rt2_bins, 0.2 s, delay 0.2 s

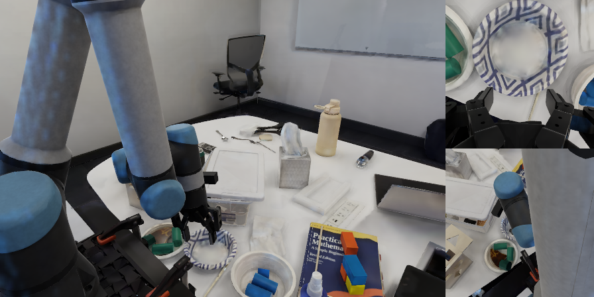R 331 -11 99, -3 -17 -98, 43 -89 15, 65. Camera -28 -458 641, 64 63 -44, 69 -72 -3

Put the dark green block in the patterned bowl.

0 113 167 129 117 136 134 61
